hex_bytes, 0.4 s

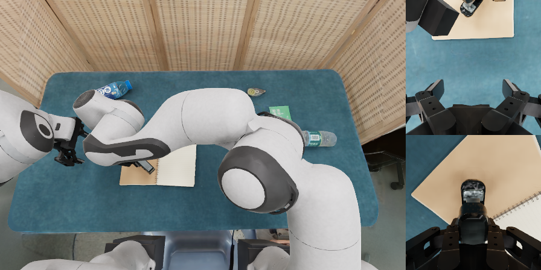R -231 806 220, 23 94 -25, 65 4 76, 28. L -411 736 240, 17 99 0, -3 0 -100, 85. Camera 875, 1 93 37, 100 -1 0

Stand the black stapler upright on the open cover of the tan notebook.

8547F689C80D7FB824FFD800800800800800800000
